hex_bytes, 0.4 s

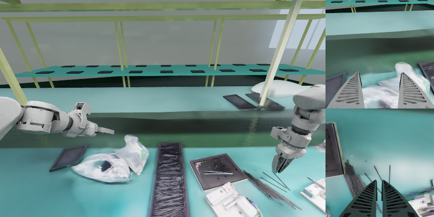R 564 574 444, 0 100 0, 100 0 9, 13. L -324 420 562, 9 69 71, 99 0 -12, 109. Base. Camera 643, 0 45 89, 100 1 0

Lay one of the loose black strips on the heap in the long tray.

7AA9C49C181082183FE1D800800800800800800187800800800
